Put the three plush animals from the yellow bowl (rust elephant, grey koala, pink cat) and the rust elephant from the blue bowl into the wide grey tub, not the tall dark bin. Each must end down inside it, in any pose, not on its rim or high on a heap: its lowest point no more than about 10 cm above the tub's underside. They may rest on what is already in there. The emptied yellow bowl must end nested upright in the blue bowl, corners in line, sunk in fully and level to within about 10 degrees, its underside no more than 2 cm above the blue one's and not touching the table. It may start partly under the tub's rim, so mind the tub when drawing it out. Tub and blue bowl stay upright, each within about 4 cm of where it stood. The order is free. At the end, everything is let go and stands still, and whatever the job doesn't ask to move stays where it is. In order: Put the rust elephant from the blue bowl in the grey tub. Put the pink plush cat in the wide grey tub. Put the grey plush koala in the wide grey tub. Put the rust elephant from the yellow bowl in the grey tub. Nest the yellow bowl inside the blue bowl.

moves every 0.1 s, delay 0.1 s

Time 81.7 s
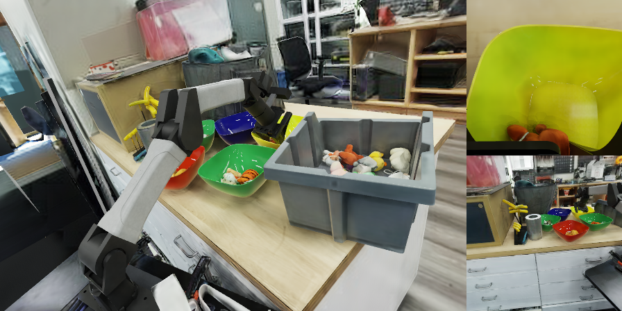C528 R513604447542582539565503424060

R502510497499500501495
R501510497498499501495
R500508498499499501495
R500507498499499501495
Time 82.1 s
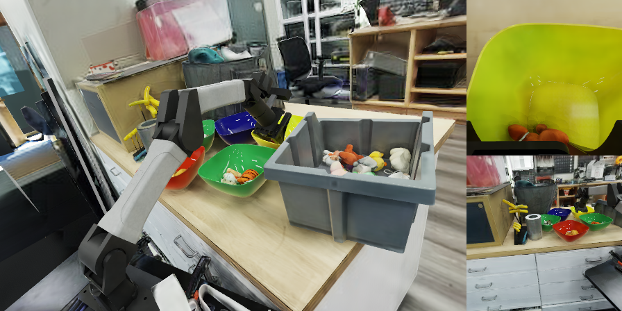C528 R513605447541582539565503424054

R499506498499499501495
R499506498499499501495
R499506498499499501495
R499506498499499501507
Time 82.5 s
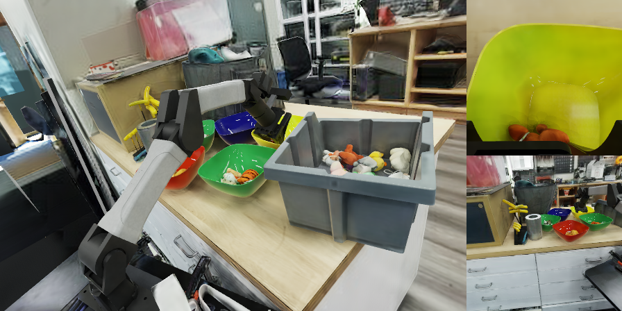C528 R513605447542582539565503424053

R499506498
R499506497
R499506497
R498505497
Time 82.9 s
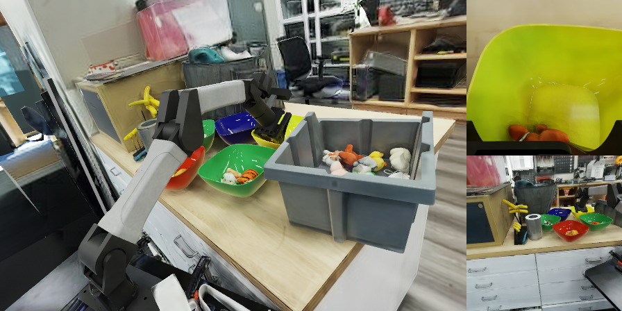C528 R513605447542582539565503424053

R498506496
R498505496
R498506496
R501500497500501501500
R503495499501501500500
R507484501504500498500
R511473502506500496500
R513458502507501494500
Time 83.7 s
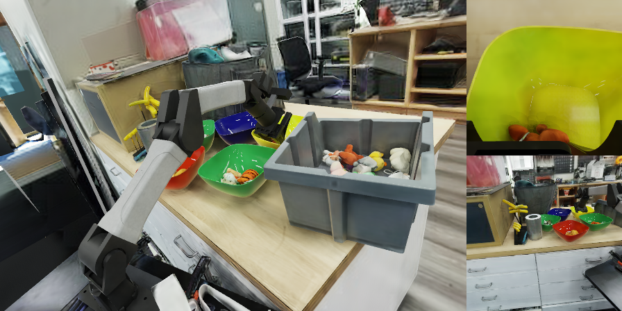C528 R514605448542581541566504425053

R513443501509501493500
R512429501510501492500
R511416500511501491500
R510417501511501491500
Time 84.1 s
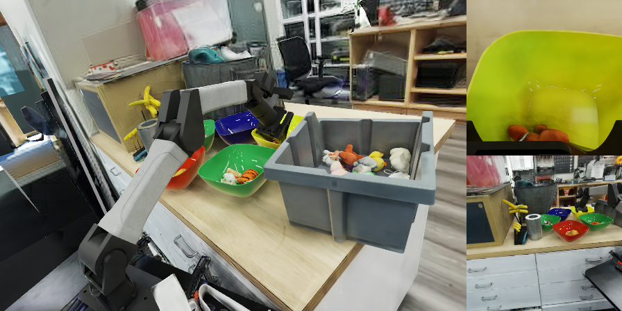C528 R515605447542581541566505425053

R510419506512501490500
R508424508512500490500
R506430508511500491500
R506433507511500492500
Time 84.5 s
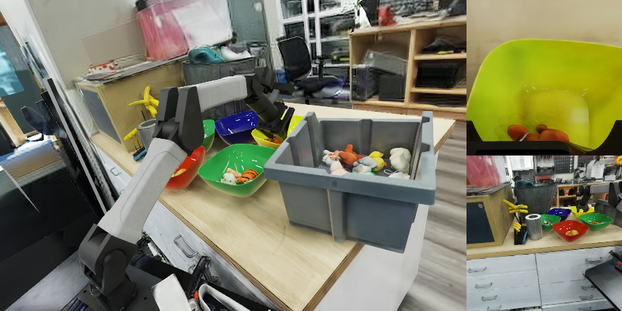C528 R516601446543580542566504425053

R506434507510501492500
R505437506510501492500
R505447506509501493500
R503465503506501496500
